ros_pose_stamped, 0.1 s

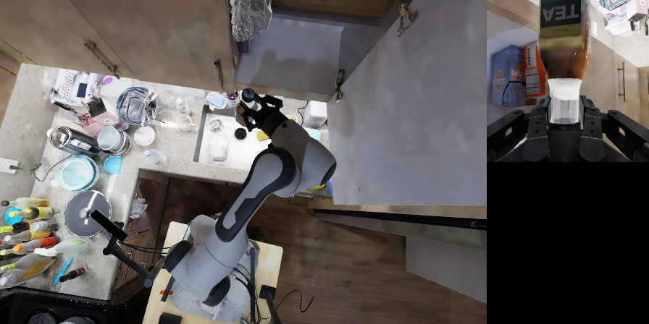R 472 -34 820, 59 73 -35, -78 63 -1, 33. Camera 162 -82 1532, 17 4 -99, 21 -98 0
pose: {position: {x: 0.4724, y: -0.0337, z: 0.8202}, orientation: {x: -0.356, y: 0.739, z: 0.244, w: 0.517}}
gripper: {position: 0.0335}

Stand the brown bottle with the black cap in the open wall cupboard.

pose: {position: {x: 0.5223, y: -0.0849, z: 0.8648}, orientation: {x: -0.309, y: 0.775, z: 0.207, w: 0.511}}
gripper: {position: 0.0000}
